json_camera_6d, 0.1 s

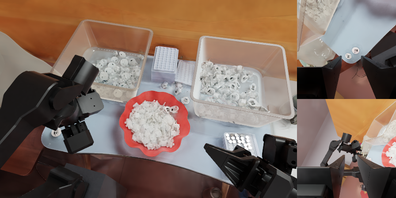R 116 95 341, -86 -48 19, 18 6 98, 24. L -221 57 526, -28 24 93, 42 90 -10, 40. Camera 636, -1 -49 -87
{"right": {"position": [0.116, 0.095, 0.341], "rotation": [0.483, -0.875, -0.037, 0.180, 0.058, 0.982], "gripper": 0.024}, "left": {"position": [-0.221, 0.057, 0.526], "rotation": [0.861, -0.362, 0.357, 0.422, 0.901, -0.105], "gripper": 0.040}}

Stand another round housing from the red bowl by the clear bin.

{"right": {"position": [0.106, 0.082, 0.354], "rotation": [0.482, -0.876, -0.003, 0.247, 0.133, 0.960], "gripper": 0.025}, "left": {"position": [-0.221, 0.057, 0.526], "rotation": [0.861, -0.362, 0.357, 0.422, 0.901, -0.105], "gripper": 0.041}}
